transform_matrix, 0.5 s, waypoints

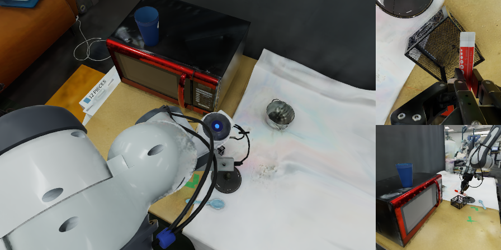R 599 -68 134, 20 21 -96, -64 76 3, 16. Camera 288 -253 966, 36 30 -89, 64 -77 0
matrix: -0.739 -0.645 0.196 0.599 -0.611 0.764 0.209 -0.068 -0.284 0.034 -0.958 0.134; gripper: 0.016

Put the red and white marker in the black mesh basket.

matrix: -0.717 -0.649 0.253 0.621 -0.609 0.760 0.226 -0.071 -0.339 0.008 -0.941 0.136; gripper: 0.000
